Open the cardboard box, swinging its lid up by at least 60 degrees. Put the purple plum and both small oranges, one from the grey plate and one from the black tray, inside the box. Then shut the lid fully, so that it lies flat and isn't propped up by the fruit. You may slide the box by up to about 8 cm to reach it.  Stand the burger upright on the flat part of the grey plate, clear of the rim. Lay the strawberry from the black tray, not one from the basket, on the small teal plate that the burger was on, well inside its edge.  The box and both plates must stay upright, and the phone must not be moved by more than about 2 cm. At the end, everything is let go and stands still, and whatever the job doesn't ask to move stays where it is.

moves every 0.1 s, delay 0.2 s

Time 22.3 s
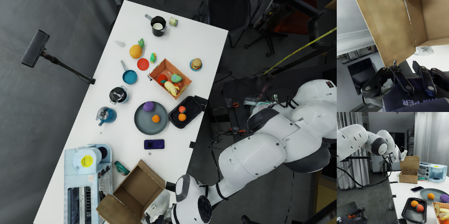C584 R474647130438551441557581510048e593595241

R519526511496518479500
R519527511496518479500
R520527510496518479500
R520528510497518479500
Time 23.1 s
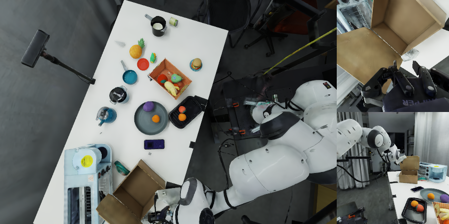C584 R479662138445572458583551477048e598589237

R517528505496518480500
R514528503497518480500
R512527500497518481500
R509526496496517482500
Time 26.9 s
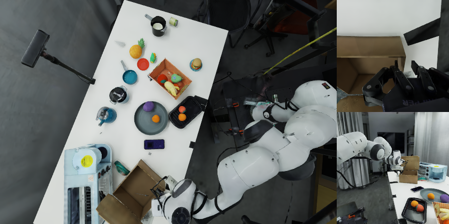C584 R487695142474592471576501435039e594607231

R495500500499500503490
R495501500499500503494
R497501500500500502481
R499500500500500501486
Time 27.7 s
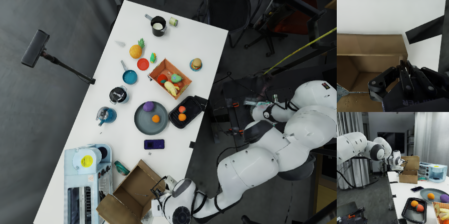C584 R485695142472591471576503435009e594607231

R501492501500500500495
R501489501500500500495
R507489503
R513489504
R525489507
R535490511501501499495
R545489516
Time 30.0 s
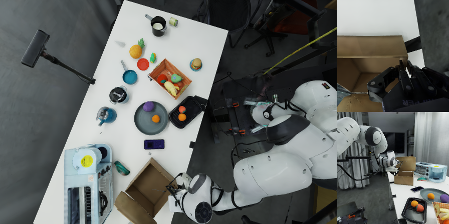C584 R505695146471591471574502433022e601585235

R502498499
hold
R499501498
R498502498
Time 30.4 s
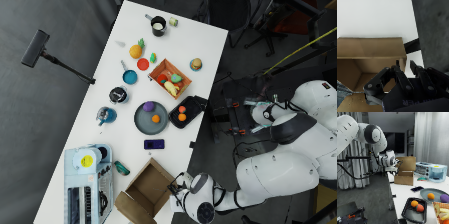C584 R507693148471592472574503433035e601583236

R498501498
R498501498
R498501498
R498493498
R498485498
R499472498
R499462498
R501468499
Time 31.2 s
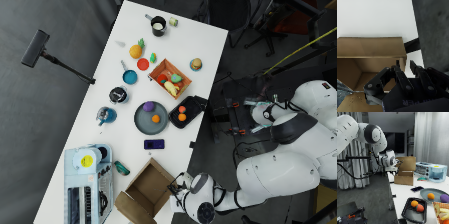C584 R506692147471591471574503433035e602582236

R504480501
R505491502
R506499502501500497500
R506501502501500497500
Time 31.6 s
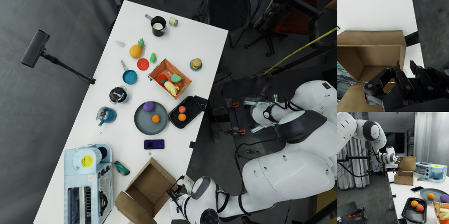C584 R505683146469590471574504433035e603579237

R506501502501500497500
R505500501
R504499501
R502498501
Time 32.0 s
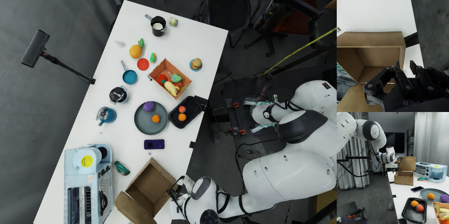C584 R506684147470591471574503432035e603579237

R501498501
hold
hold
hold
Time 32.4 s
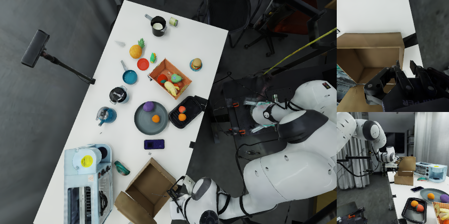C584 R506683147471591472573502432035e604578237

hold
hold
hold
hold
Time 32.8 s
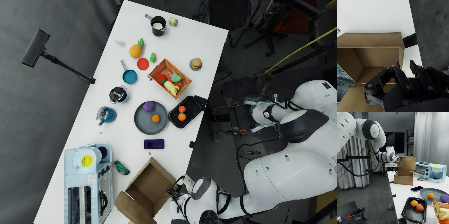C584 R507683147471591472574502433035e604578238

R496498513501502499500
R492497526501504498500
R489496538501506497508
R488495545502507497508
R489495546502508496510
R491495544502508496500
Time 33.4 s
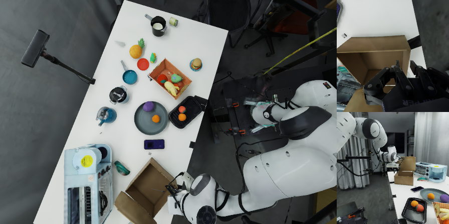C584 R503683156472592474570501429043e604576241

R492495543502508496507
R492495542502507496500
R491495543502507496507
R490495543502508496500
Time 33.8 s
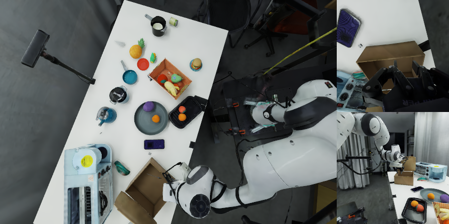C584 R500682168474594477565500424049e604574246

R490496544501508496507
R490496544502508496500
R489496544502508497507
R489496544502508497500
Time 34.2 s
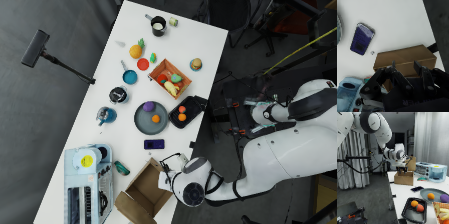C584 R497680182476595481559498419056e604571250

R488496544502508497507
R488497544502508496500
R488497544502508496507
R487498544502508497500
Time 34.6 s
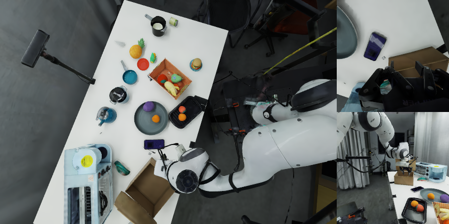C584 R493679197479597484551497414065e604570255

R485498543502508497500
R484498543502508497500
R483498543502508497500
R481498542502508497500
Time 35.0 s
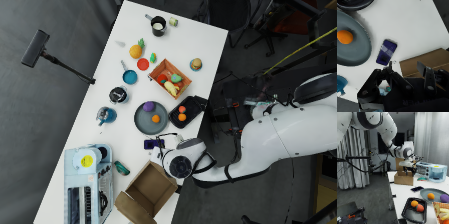C584 R491679209482597487544496410069e604569258

R481499542502508497500
R480500542502508497500
R479501542502508496500
R478503542502508496500
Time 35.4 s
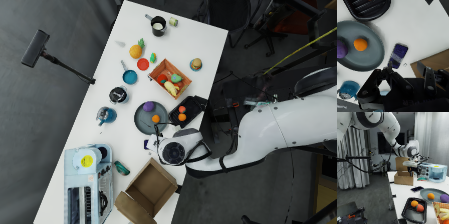C584 R488678223485598490537497407069e603569262

R476505541501508497500
R475508541501508497500
R474510541501508497500
R474510541502508497500
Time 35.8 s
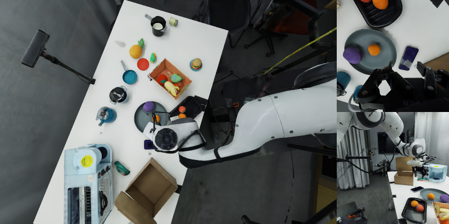C584 R486677237488599493529497404069e602570265

R473511541502509497500
R473512541502509497500
R474521537502510496500
R475530534502511496500
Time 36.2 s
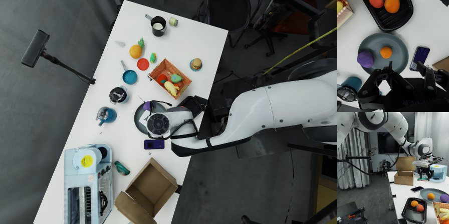C584 R482678250492600495521497402069e600573268

R478538523502511496500
R480541514502510497500
R482539506502509498500
R484528502502507499500
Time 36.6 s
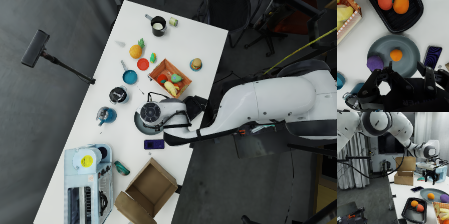C584 R480684260497600497513497401069e595579270

R485523501503507500500
R486519501503506500500
R487518501503506500500
R488518502503505500500
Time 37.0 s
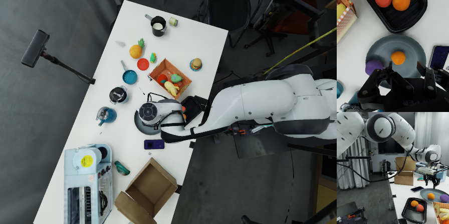C584 R479692261499600497508497400069e592585270

R488518502503505500500
R489517502503505500500
R489517502503505500500
R489516501503504500500
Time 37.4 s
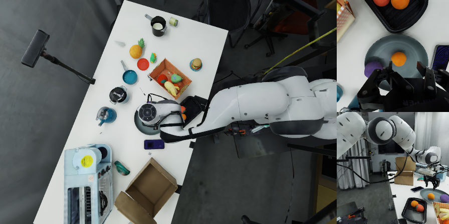C584 R479695261500600497506497400069e591588270

R489514501503504500500
R489511501503503500500
R489509502503503501500
R489508502503503501500
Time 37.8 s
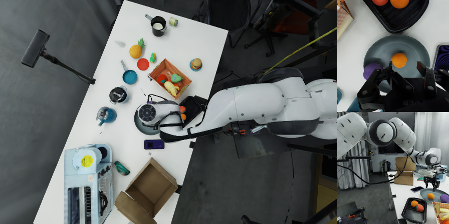C584 R479697261501600497505497400069e590589270

R489507502503503501500
R489507502503503501500
R490506501503502501500
R491504501
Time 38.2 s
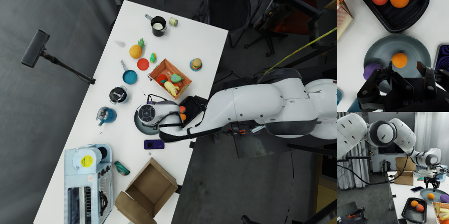C584 R478698261501600498504498400069e590590270

R494500501
R496498502
R499497503
R500497503
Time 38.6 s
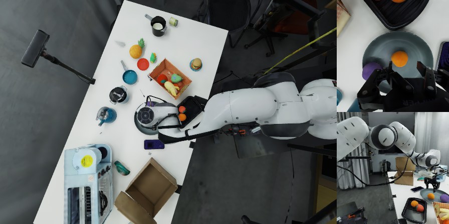C584 R476700261500600499502499400069e588593268

R501499502
R502500501
R502500500
R502500500
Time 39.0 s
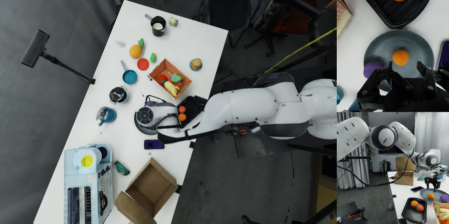C584 R475699261500600500502500400069e588594268

R502500500
R502500500
R502500500
R502500500
R502500500
R502500499
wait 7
R500513502
R500527503
R499538503500501500505
R495545503500500501505
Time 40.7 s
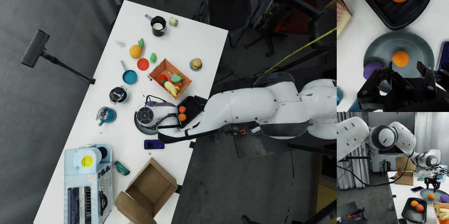C584 R477701262501600500502500400069e588595268

R493539503500500502505
R491531502
R490519502
R489510501
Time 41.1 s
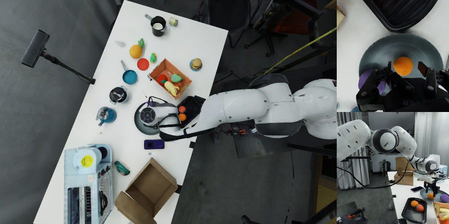C584 R478711262502600500502500400074e587598269

R489506501
R489505501
R489506501500500502460
R489506501500500502460
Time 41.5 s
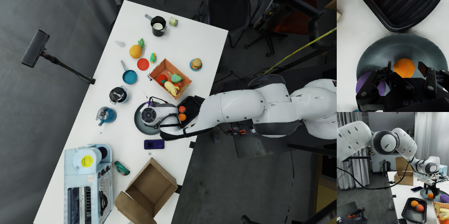C584 R478713263502600500502500400075e586599269

R490507501500500501460
R493507501500500501460
R495496500500500500460
R498485500500500500460
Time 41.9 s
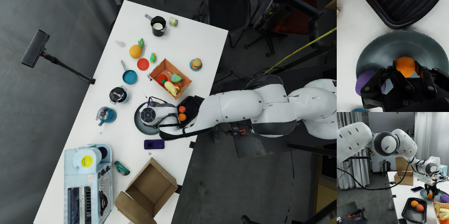C584 R476714263501600500502500400050e586601269

R500464497500500500460
R503448494500500499460
R507434482
R510427470500500497490
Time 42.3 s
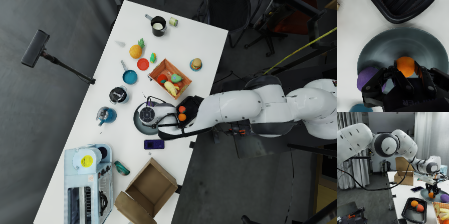C584 R473711263498600500501500400047e586601269

R513444472500500497490
R514465480500500496490
R515485491500500496490
R514496499500501496490
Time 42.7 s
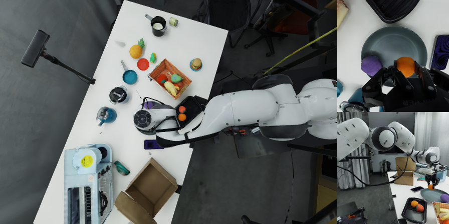C584 R471692255497600500502500400047e588594267

R513498501500501497490
R512498501500501497490
R511497500
R509495500
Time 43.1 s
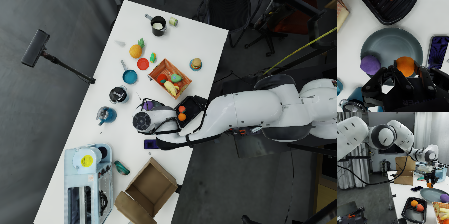C584 R473692255499600500502500400047e589593266

R507494499
R505494499
R503496499
R502499499
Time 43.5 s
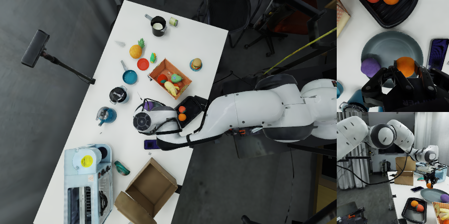C584 R474692255500600500502500400047e589592266

hold
hold
R498502500
R497501500
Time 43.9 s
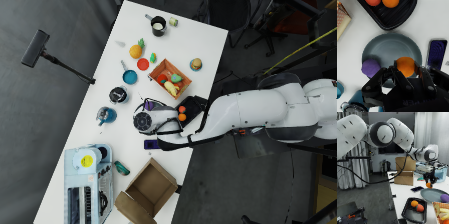C584 R476691255501600500502500400047e590590266

R497500500
R497500499
R497500499
R497500499
R497500499
R493496486500496503490
R489492473501492505490
R486489461501489506490
R486487456502487507490
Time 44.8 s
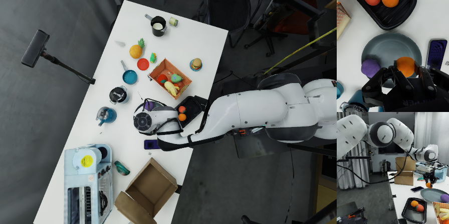C584 R475691254500600500502500400047e590590265

R485487456502486508490
R485487459503485508490
R485487461503485507490
R485487462503485507490
